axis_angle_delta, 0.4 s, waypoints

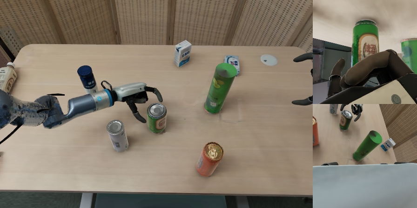R 398 -358 272, 37 73 -58, 89 -9 45, 104, tips -23 66 135, -33 160 136, -38 86 86, -49 82 73, -63 83 57. L 411 32 97, -46 -76 -47, 86 -52 0, 88, tips -1 72 136, 8 154 141, 18 81 83, 34 79 73, 50 85 61. Camera 2 0 704, 58 2 -81, 3 -100 0

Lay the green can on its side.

left position: -0.8 -1.4 -1.3; rotation: -0.06 -0.04 1.00 0.5; gripper: 8.6
